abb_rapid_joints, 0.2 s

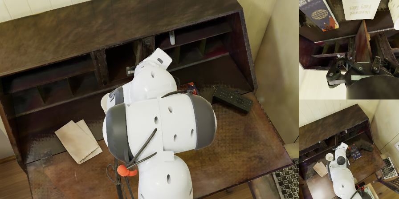R joints -11 12 -2 -140 5 199 -3, 635 -160 185, 69 -19 -69, 25 97 -1, 84. Camera -158 84 1198, 53 -17 -83, -32 -95 -1
MoveAbsJ [-11.1,12.2,-1.7,-139.6,5.0,198.6,-3.5], vmax, fine, tool0;
g_MoveTo 84.2;

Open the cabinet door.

MoveAbsJ [-18.2,8.5,0.7,-142.2,-0.3,195.5,0.8], vmax, fine, tool0;
g_MoveTo 83.7;
